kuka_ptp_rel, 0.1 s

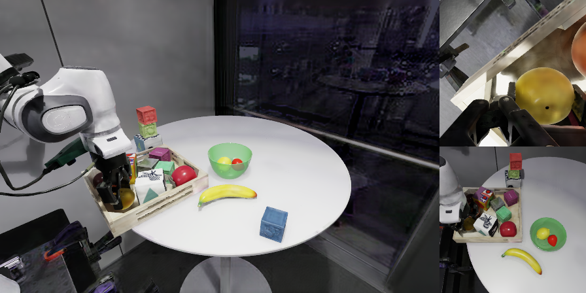R joints 5 -14 2 -171 -2 158 55, 319 36 44, 1 -2 -100, 69 72 -1, 57. Camera 194 -491 457, 60 64 -47, 73 -69 -1

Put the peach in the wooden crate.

PTP_REL {A1 -0.11, A2 0.09, A3 0.09, A4 0.09, A5 -0.34, A6 -0.03, A7 0.27}
GRIP(70.7)
